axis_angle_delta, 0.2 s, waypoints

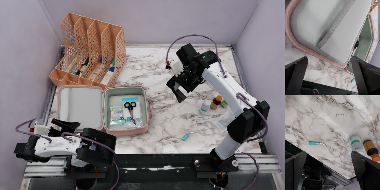R 278 -151 206, 17 18 -97, 73 -69 0, 86. L 132 357 116, 81 -13 -58, 48 -44 76, 85. Camera -172 50 968, 50 -1 -87, -1 -100 1

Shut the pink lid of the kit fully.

right position: 0.0 0.0 0.0; gripper: 8.6
left position: 2.3 1.2 0.6; rotation: 0.80 -0.35 0.49 2.9; gripper: 7.3
